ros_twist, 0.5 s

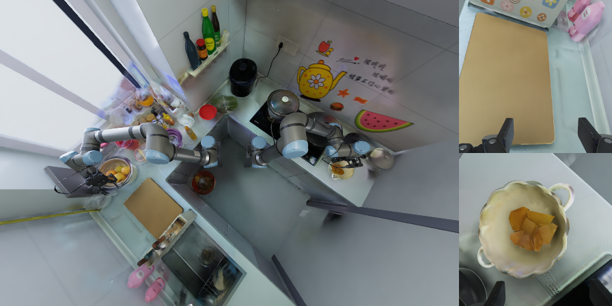R -139 -843 186, -7 -33 -94, -15 94 -31, 87. L -398 844 293, -61 -25 -75, -72 57 39, 71. Camera -372 -5 1201, 27 3 -96, 2 -100 -3

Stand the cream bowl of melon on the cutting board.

right_twist: {linear: {x: -0.024, y: 0.007, z: -0.124}, angular: {x: -0.03, y: -0.20, z: -0.58}}
right_gripper: {position: 0.087}
left_twist: {linear: {x: 0.000, y: 0.000, z: 0.000}, angular: {x: 0.00, y: 0.00, z: 0.00}}
left_gripper: {position: 0.072}
